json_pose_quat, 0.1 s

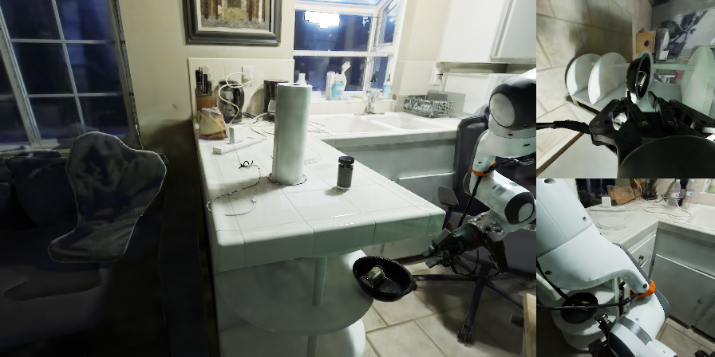R 355 -313 -225, 59 63 -50, 35 36 86, 43. Camera 295 575 341, 58 -72 -38, -78 -63 1
{"arm": {"position": [0.355, -0.313, -0.225], "rotation": [0.182, 0.322, 0.805, 0.464], "gripper": 0.043}}

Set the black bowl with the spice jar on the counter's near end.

{"arm": {"position": [0.356, -0.312, -0.225], "rotation": [0.183, 0.321, 0.804, 0.465]}}
